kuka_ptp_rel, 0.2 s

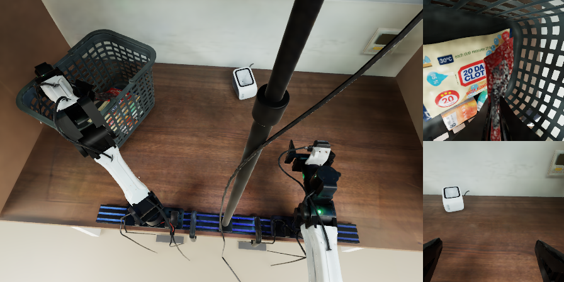R joints -1 2 0 -5 0 2, 246 -250 171, 99 -1 -12, -1 -100 0, 95. L joints 45 121 106 -57 34 -30, 399 519 158, 57 -22 -79, 75 -26 61, 10. Camera -191 47 913, 50 3 -87, 7 -100 1

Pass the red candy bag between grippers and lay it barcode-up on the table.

R: GRIP(95.8)
L: PTP_REL {A1 0.07, A2 0.01, A3 -0.07, A4 0.00, A5 0.01, A6 0.08}
L: GRIP(0.0)
